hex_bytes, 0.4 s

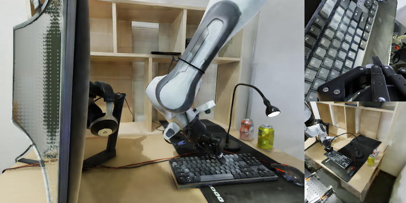R 235 264 452, 69 71 -14, 36 -51 -79, 0. Camera 351, 0 15 99, 100 -1 0

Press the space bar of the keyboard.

79B7A289F8058077FBFFF
